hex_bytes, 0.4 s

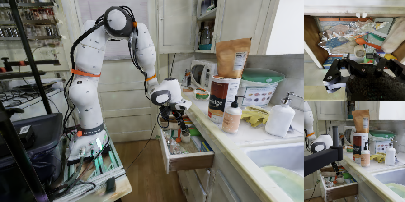R 176 489 706, 25 97 1, -8 1 100, 84. Camera 385, -1 37 93, 100 4 0

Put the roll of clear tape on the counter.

8068037FE800800800000
